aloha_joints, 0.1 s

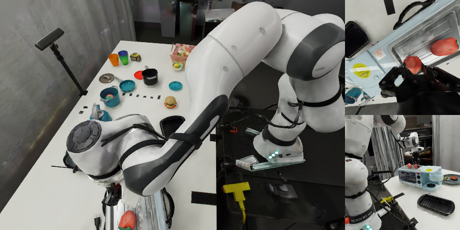R joints 16 30 14 -96 -9 125 45, 595 318 212, -1 -1 -100, 18 98 -1, 49. Camera 411 467 823, 8 -63 -78, -99 -13 0
[0.277, 0.521, 0.249, -1.679, -0.163, 2.184, 0.779, 0.56]

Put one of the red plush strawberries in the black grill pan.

[0.259, 0.430, 0.254, -1.725, -0.136, 2.149, 0.771, 0.11]
